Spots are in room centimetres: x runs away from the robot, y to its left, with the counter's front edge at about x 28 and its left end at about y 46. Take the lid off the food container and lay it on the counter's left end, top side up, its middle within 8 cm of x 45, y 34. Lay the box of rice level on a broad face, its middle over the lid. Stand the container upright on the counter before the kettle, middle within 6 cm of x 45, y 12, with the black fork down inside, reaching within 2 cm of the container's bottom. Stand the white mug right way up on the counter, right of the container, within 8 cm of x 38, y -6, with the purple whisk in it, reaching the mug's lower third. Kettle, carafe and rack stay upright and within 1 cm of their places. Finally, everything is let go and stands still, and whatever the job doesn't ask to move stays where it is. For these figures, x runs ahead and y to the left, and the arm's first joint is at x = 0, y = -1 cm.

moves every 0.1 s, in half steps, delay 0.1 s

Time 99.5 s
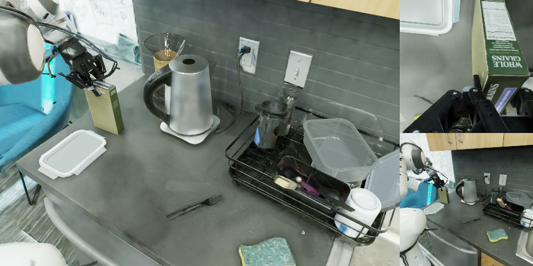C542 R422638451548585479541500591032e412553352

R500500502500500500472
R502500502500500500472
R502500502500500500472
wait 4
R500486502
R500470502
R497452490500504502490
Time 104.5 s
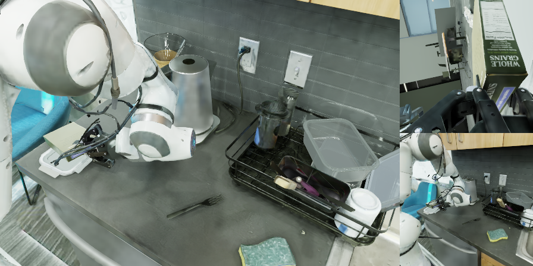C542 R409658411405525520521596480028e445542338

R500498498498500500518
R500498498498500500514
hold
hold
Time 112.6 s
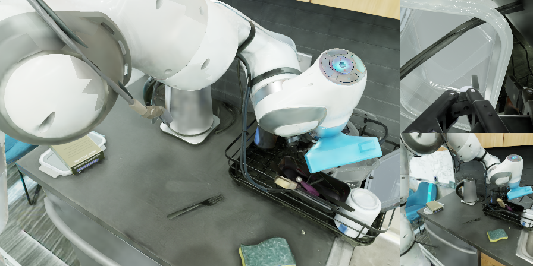C542 R567639392518590540404524489040e459535318

R500506502
hold
hold
hold
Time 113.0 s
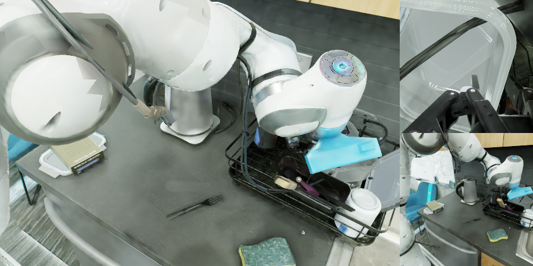C542 R567640393518590539404524489040e459536318

hold
R500498498500500500460
R500498498500500500460
R498498498500500500460
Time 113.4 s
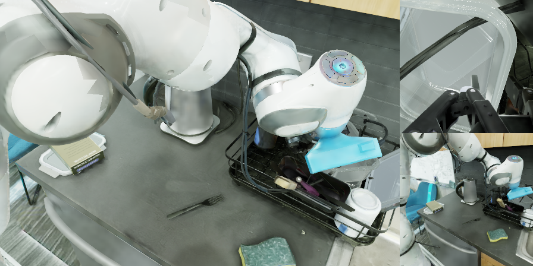C542 R567640393518590540404524489032e459536318

R498498500500500500476
R498500500500500500491
R498500500500500500491
R498500500500500500491
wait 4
R498484500
R500470502
R500456502
R500440504
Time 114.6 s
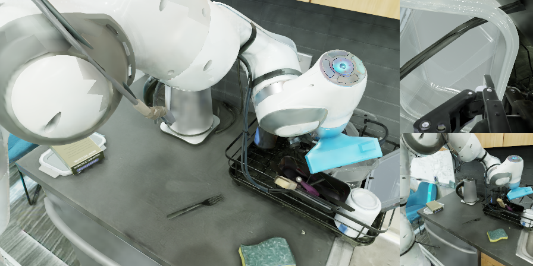C542 R568640393518590540404524489009e459536318

R485414507498502498491
R471392506496504496491
R431380507491512487491
R395378506488516479491
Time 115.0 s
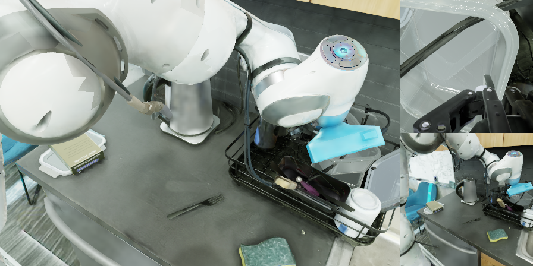C542 R567633395520590538404526488009e456534317

R363400504486520477491
R344422500490522475491
R338448494494522477491
R342464490498522480491
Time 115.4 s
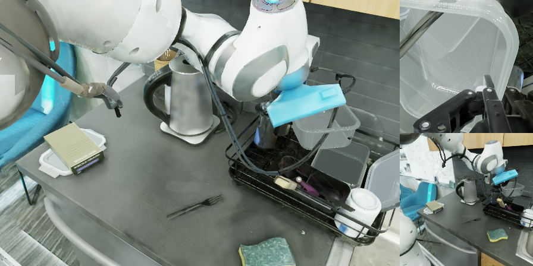C542 R550621399533590527407536494009e444527309

R338478494501522484491
R329484501505524486491
R323494511509526491491
R316502514510528495491
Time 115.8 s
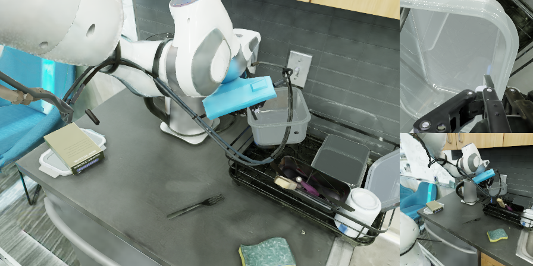C542 R526621402542588521410542503009e435523300

R320514515514530499491
R326520515516532501491
R336530516518534503491
R342536516520536505491
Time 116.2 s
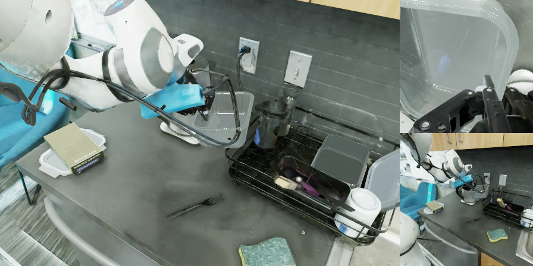C542 R497628408542588520410539518009e428522297

R350546519522540506491
R356554521522544506491
R368568526520546505491
R377580531518548505491
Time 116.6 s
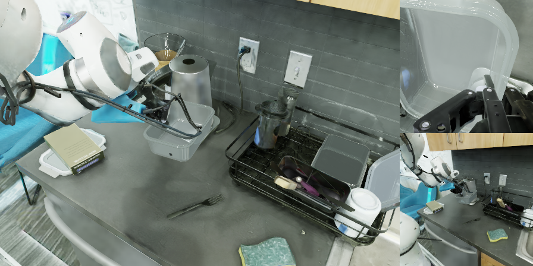C542 R471638412540589521413530540009e425522299

R397584532514548503491
R415584534510546501491
R441574536506538498491
R461566535502532496491
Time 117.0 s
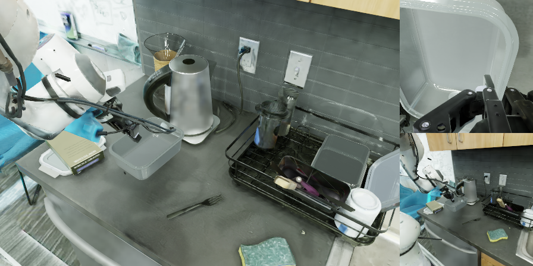C542 R452653413540590516424523560009e426524309

R486552531502520494491
R502544526503514492491
R512534521505508492491
R515530517505506490491
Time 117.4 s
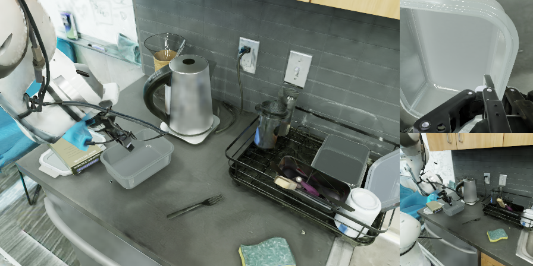C542 R446664415540591511429523567009e430528319

R517514515505504490491
R517500515505502490491
R515494513505502492491
R515494511505504492491
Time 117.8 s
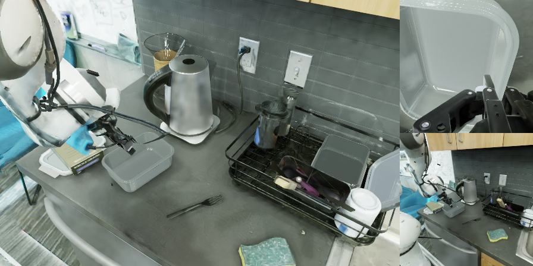C542 R446667416541591511430523567009e431529323

R515494509505504492491
R515494509505504492491
R513494509502502494491
R508496507
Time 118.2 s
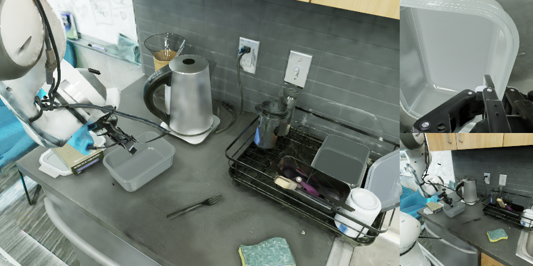C542 R447667417542590512431524568009e431530323

R504496504
R502496502
hold
hold
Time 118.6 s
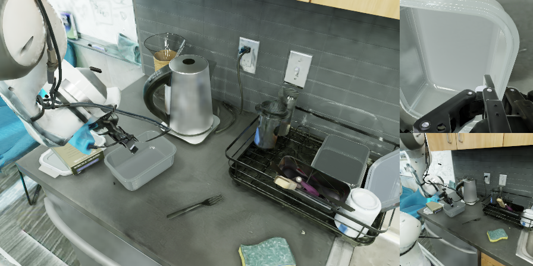C542 R448667418543589512432524569009e431530324

hold
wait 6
R500498498500500498526
R500498498500500498526
R500498498500500500526
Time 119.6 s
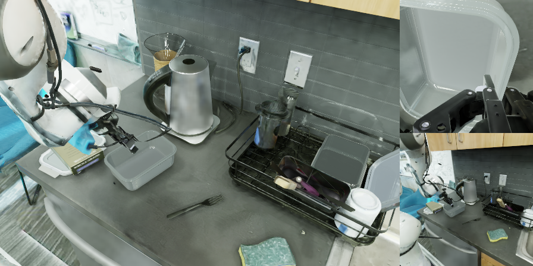C542 R448667418544589512432525569014e431530324

R498500498502500500516
R496502494
R497504492
R497504492
